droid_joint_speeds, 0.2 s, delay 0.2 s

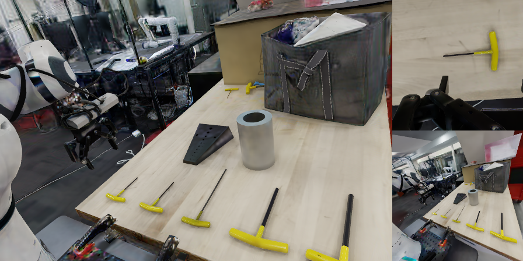R joints 21 3 11 -154 -20 156 -34, 351 208 127, 7 -12 -99, -99 12 -8, 88. Camera -35 -409 505, 72 51 -47, 47 -86 -20

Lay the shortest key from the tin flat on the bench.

[-0.06, 0.01, 0.06, 0.00, -0.01, 0.00, 0.00, 0.00]
